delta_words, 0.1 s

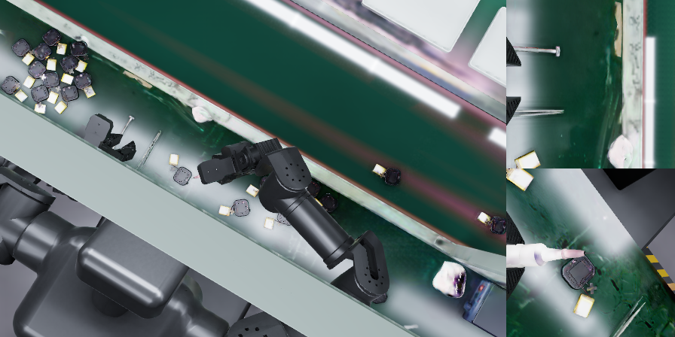R -97 1421 60, -42 90 -14, -31 0 95, 19. L -334 1397 130, 18 93 32, 86 0 -50, 28. Camera 1507, 0 100 5, 100 0 0

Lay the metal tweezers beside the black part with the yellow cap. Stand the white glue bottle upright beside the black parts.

R left 4 down 2 near 4 tipnear 3 tipleft 9 close 19 L right 0 tipaway 0 open 1
